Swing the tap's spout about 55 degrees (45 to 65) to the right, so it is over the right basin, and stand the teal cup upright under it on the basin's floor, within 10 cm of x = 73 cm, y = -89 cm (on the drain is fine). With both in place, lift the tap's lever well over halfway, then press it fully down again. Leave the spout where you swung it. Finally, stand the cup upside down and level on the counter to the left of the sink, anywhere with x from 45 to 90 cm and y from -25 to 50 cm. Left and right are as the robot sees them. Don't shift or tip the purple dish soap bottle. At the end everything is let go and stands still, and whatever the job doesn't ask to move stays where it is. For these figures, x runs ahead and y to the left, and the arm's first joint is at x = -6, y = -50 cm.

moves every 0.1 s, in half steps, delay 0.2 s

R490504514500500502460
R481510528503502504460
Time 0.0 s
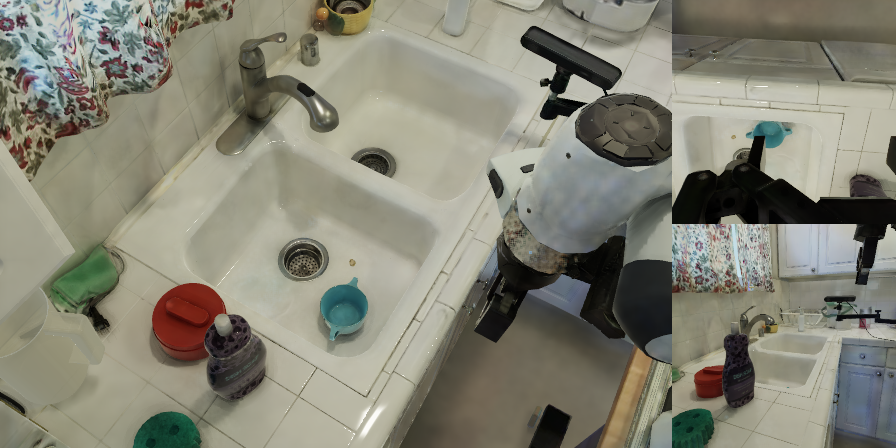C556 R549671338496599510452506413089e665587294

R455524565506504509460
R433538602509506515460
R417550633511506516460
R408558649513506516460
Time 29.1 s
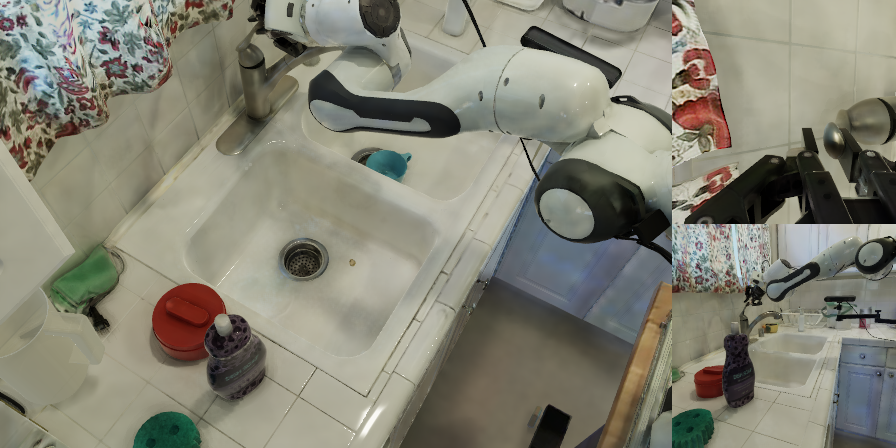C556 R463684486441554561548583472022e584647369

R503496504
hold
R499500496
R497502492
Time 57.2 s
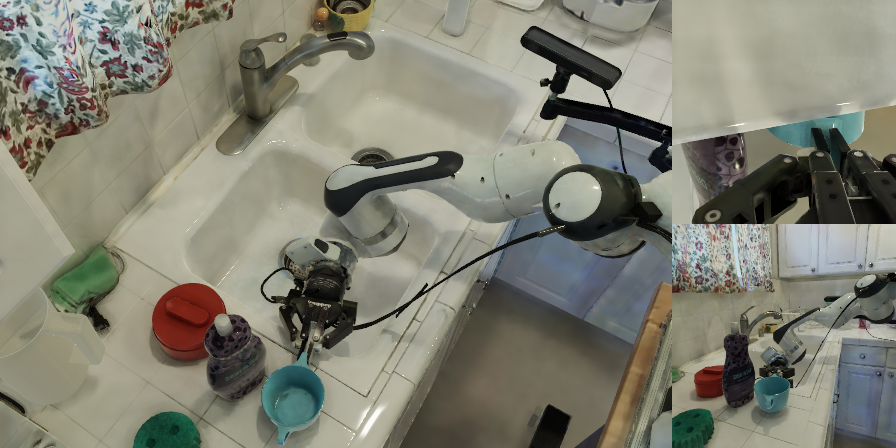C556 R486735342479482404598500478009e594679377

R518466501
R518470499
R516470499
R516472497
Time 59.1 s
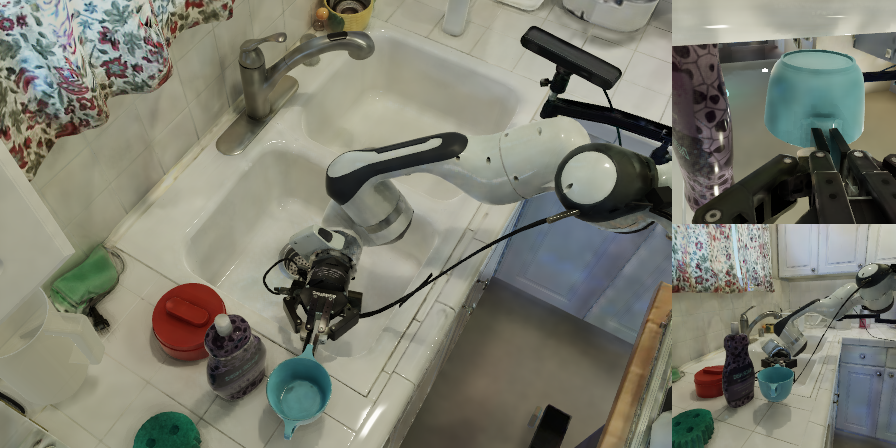C556 R489729343480484403598500479009e595671380

hold
hold
hold
R500496502
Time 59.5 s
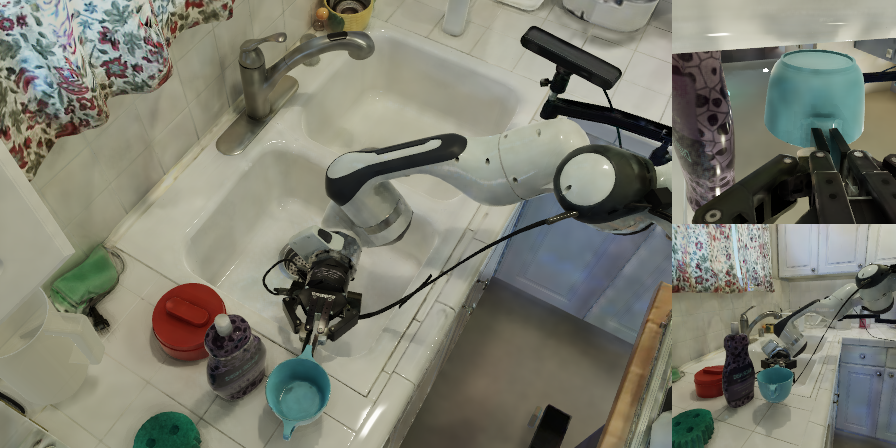C556 R489729342479483404598500479009e595671380

R502494502
R502494502
R504496499
R504496499
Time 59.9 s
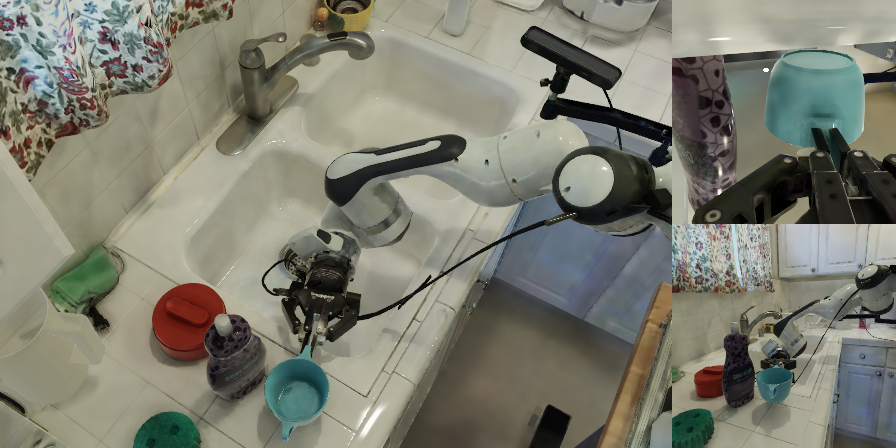C556 R488729342479483404598500479009e595672379

R504498501
hold
hold
hold
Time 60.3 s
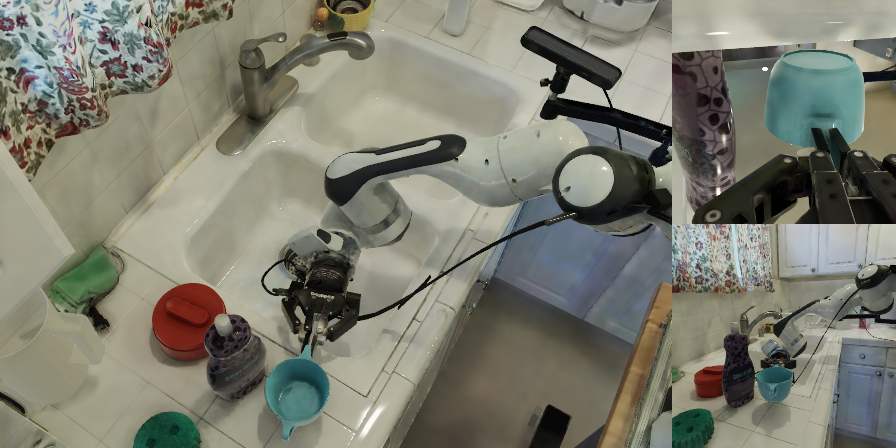C556 R488729342480483404598501479009e595672379

R502498500497500486492
R502496498497498474492
R501492494493494440492
R500488490492490412492
R501486484492488388492
R502488479495486375492
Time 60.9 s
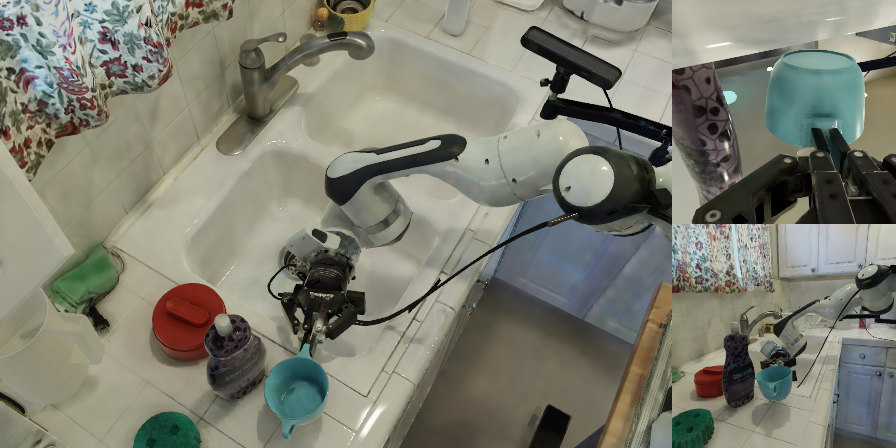C556 R488728342479481404596477483009e595670379

R504492477498484368492
R505494475497486364492
R506500477497488362492
R506504479497492362492
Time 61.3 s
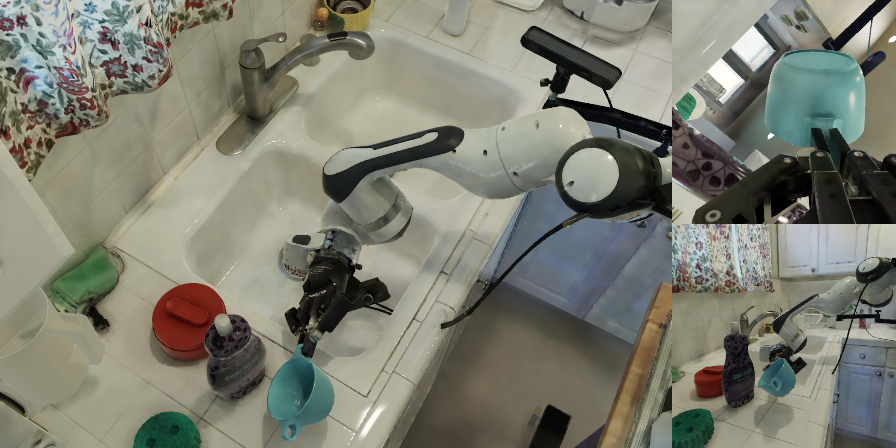C556 R487725341478485404569428495009e594663379

R507508480497494364492
R507510482497496364492
R507514482497500364492
R505518485497502362492
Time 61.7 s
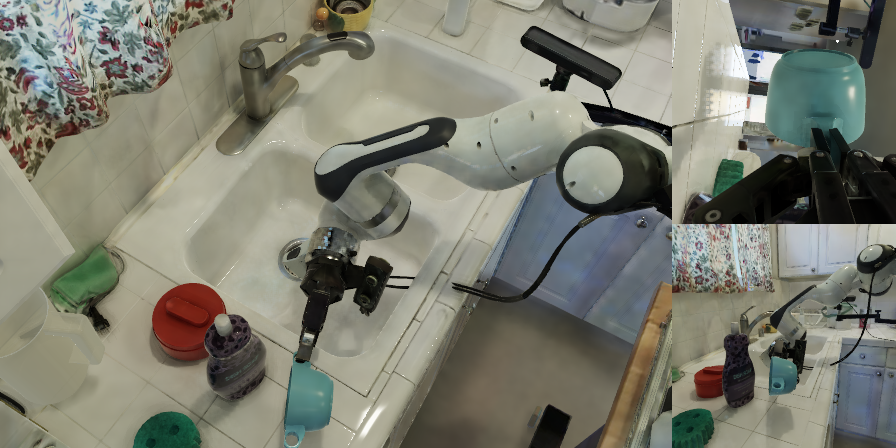C556 R487725338478494403506400505009e590654376

R505530485495506363492
R504538487495508365492
R504548487495512365492
R502556489498514366492
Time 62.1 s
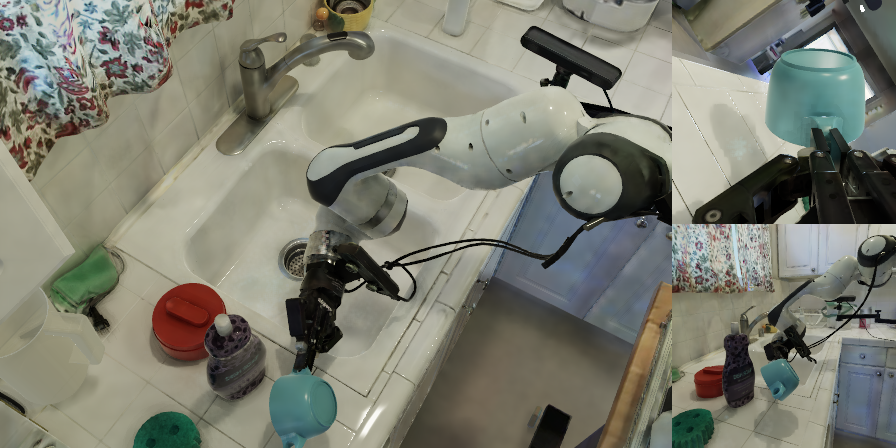C556 R487728335480503402432427512009e586648371

R502562491498514380492
R503564495501514394492
R502558502503510430492
R499554506505508462492
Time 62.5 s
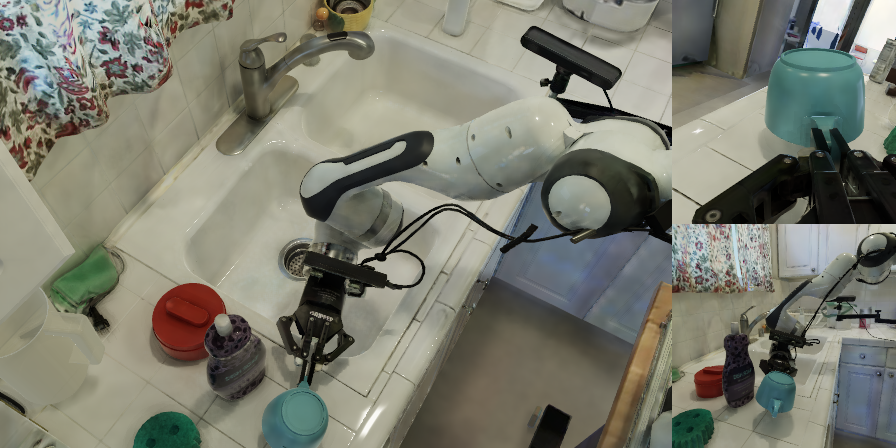C556 R487737332481511402403484518009e582647368

R496544511507506484492
R494540511507506495492
R490530514506504497492
R488520514506504499492
